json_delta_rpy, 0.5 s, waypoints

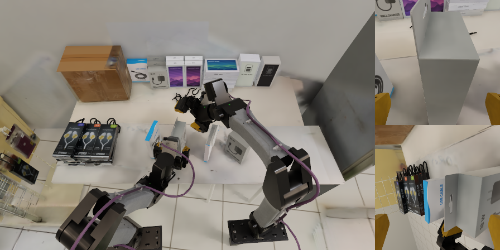R 384 10 220, 34 68 -65, -27 -59 -76, 88. L 316 63 111, 90 -26 -35, -28 -96 1, 83. Camera -85 29 895, 54 -3 -84, -7 -100 -1

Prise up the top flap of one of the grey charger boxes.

{"right": {"position": {"x": -0.4, "y": 1.3, "z": -2.2}, "rotation": {"roll": 0.4, "pitch": 0.2, "yaw": 0.3}, "grip": 0.96}, "left": {"position": {"x": 0.2, "y": -5.5, "z": 3.2}, "rotation": {"roll": -0.5, "pitch": -0.3, "yaw": -1.5}, "grip": 0.90}}
